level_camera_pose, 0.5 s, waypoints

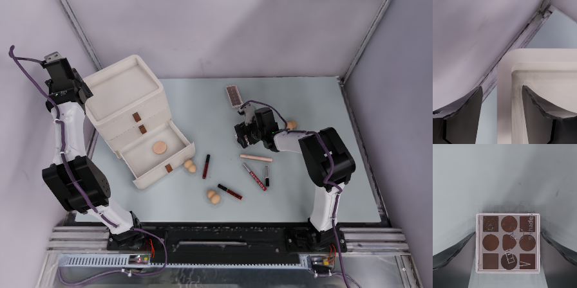R 101 930 598, -46 64 62, 80 0 60, 69. L -503 677 609, -52 51 68, 79 -1 61, 45. Camera 949, -2 86 51, 100 2 0
R525733400454564562580500560069 L374669402448551568579499561045

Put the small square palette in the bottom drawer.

R518718397454565560580501560062 L374669402448551568579499561044
